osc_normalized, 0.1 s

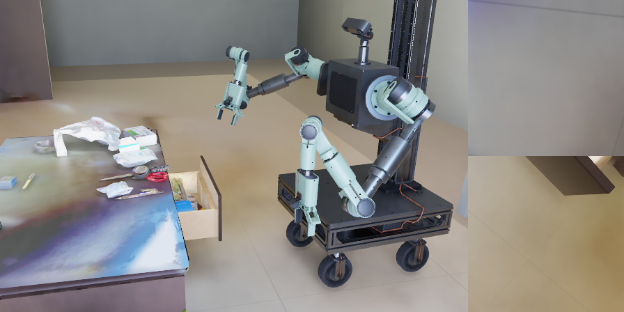R 501 -444 599, 30 2 -95, 62 -77 18, 75. L 500 466 488, 0 1 -100, 2 -100 -1, 75. Base. Head 0 52. Camera 1124 1707 1241, -28 -90 -34, -96 30 0

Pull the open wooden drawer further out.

[0.000, 0.000, 0.000, 0.000, 0.000, 0.000, -1.00, 0.000, 0.000, 0.000, 0.000, 0.000, 0.000, -1.00, 0.031, 0.009, -0.002, 0.000, 0.000]
